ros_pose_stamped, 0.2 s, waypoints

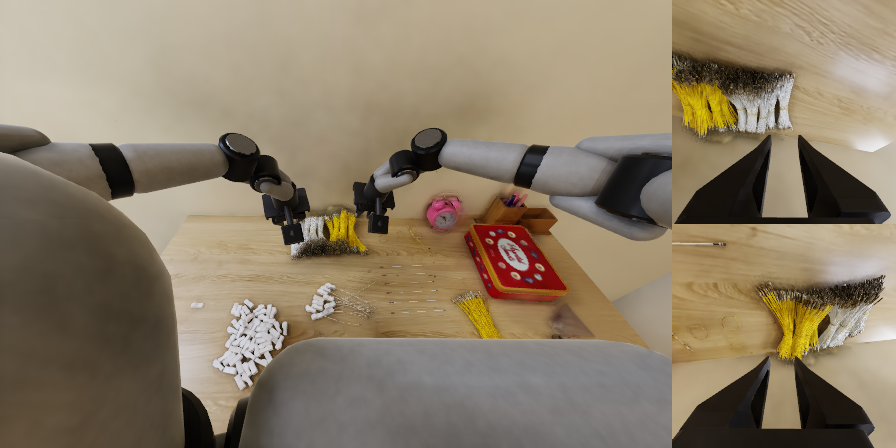R 525 -11 107, 21 22 -95, -6 98 21, 29. L 487 186 114, 23 7 -97, -29 96 0, 32. Base. Camera 65 61 543, 70 0 -72, 1 -100 0
right_pose: {position: {x: 0.5253, y: -0.0112, z: 0.1067}, orientation: {x: -0.018, y: 0.988, z: 0.110, w: 0.106}}
right_gripper: {position: 0.0294}
left_pose: {position: {x: 0.4874, y: 0.1857, z: 0.1143}, orientation: {x: -0.145, y: 0.982, z: 0.019, w: 0.121}}
left_gripper: {position: 0.0320}
base: {forward: 0.0000, left: 0.0000, turn_left: 0.000}

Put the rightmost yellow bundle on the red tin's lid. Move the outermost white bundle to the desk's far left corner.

right_pose: {position: {x: 0.5285, y: -0.0082, z: 0.1023}, orientation: {x: -0.018, y: 0.988, z: 0.110, w: 0.106}}
right_gripper: {position: 0.0304}
left_pose: {position: {x: 0.4884, y: 0.1872, z: 0.1102}, orientation: {x: -0.146, y: 0.982, z: 0.019, w: 0.122}}
left_gripper: {position: 0.0316}
base: {forward: -0.0001, left: 0.0000, turn_left: 0.000}
